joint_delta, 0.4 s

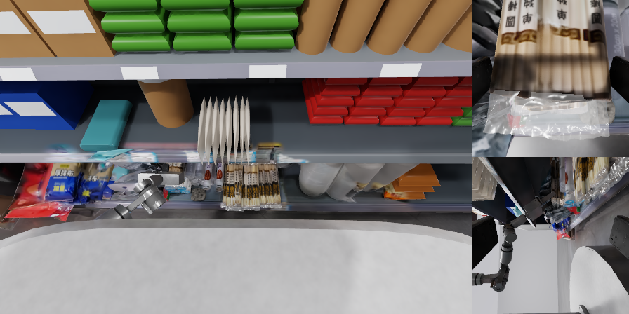R joints 107 -77 -78 16 105 96 -84, 260 -218 199, 50 87 -2, -2 -1 -100, 94. L joints -90 -84 127 -77 22 47 -49, 540 332 179, 57 -1 -82, -2 -100 0, 94. Torso joints 28. Base. Camera 62 -1 1122, 52 3 -86, 2 -100 -3

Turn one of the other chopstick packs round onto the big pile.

R500500500500500500500499 L499499499505501497499494 B500500500
